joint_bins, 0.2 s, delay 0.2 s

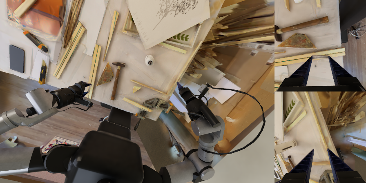R joints -46 -70 34 -99 -83 71 -35, 431 -255 82, 28 27 -92, -34 -87 -35, 47. L joints -51 114 -76 -140 -79 -37 -29, 181 257 70, -2 -39 -92, -100 7 -1, 59. Camera 571 96 769, -38 -17 -91, 39 -92 1

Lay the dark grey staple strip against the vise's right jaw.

201 125 73 130 76 124 92 117 113 80 135 123 92 98 61 119
